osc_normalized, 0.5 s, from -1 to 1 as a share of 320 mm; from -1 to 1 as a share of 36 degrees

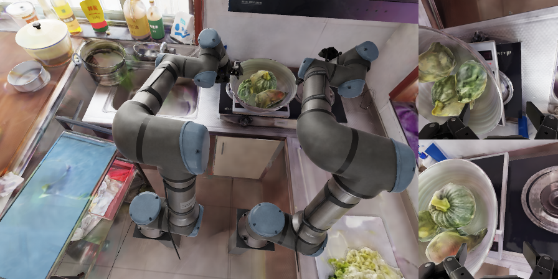R 621 -409 280, 32 34 -88, 12 -94 -32, 87. L 620 -56 284, 33 -31 -89, 13 95 -28, 87. Camera -188 -9 1055, 51 2 -86, 8 -100 2

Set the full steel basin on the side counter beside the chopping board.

[0.000, 0.000, 0.000, 0.000, 0.000, 0.000, -1.00, 0.008, 0.015, 0.001, -0.022, 0.015, 0.007, -1.00]
